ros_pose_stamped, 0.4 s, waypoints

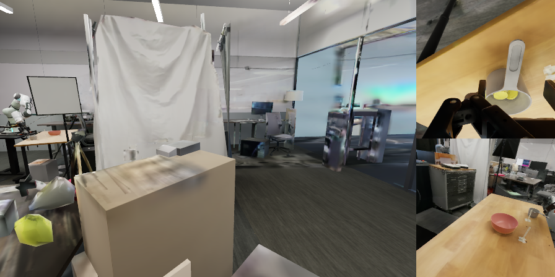R 498 -416 92, 41 -9 -91, 20 98 -1, 67. Camera 2899 -3476 615, 7 98 -20, 100 -7 0
pose: {position: {x: 0.4978, y: -0.4158, z: 0.0918}, orientation: {x: 0.099, y: 0.971, z: -0.026, w: 0.214}}
gripper: {position: 0.0669}

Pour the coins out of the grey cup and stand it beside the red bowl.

pose: {position: {x: 0.4948, y: -0.4120, z: 0.0506}, orientation: {x: 0.104, y: 0.971, z: -0.025, w: 0.215}}
gripper: {position: 0.0554}
